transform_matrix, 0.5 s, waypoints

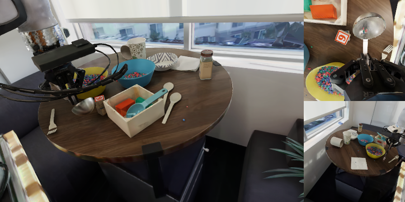R 327 -82 67, -1 -1 -100, -100 -4 1, 12. Camera 227 -583 354, 51 62 -60, 71 -70 -11
matrix: 0.039 -0.999 -0.011 0.327 -0.999 -0.038 -0.007 -0.082 0.007 0.011 -1.000 0.067; gripper: 0.012

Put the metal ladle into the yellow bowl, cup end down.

matrix: 0.254 -0.964 -0.076 0.349 -0.951 -0.264 0.162 -0.019 -0.176 0.031 -0.984 0.146; gripper: 0.000
